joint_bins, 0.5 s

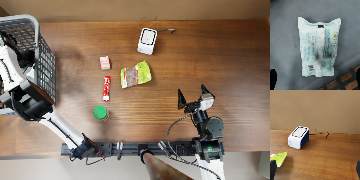R joints 5 2 1 -1 -6 1, 245 -212 192, 98 18 -4, 18 -98 -3, 104. L joints 36 131 125 -74 -5 -27, 385 548 130, 10 17 -98, 88 -47 1, 97. Camera 26 33 893, 30 0 -95, -1 -100 0

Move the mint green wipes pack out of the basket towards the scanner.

128 128 128 128 128 128 255 128 129 120 137 128 127 240
